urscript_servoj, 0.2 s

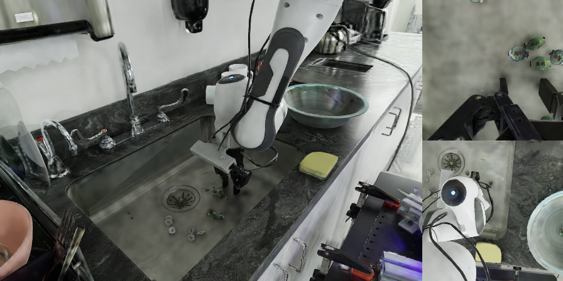R joints 1 36 4 -128 -6 164 109, 523 44 17, 0 0 -100, 98 -19 0, 40. Camera 193 590 572, 50 -69 -52, -82 -57 -3
servoj([0.0088, 0.6305, 0.0616, -2.2350, -0.1061, 2.8669, 1.8976])
rq_move(137)

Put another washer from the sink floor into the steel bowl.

servoj([-0.0080, 0.5821, 0.0769, -2.2497, -0.1033, 2.8327, 1.8860])
rq_move(134)
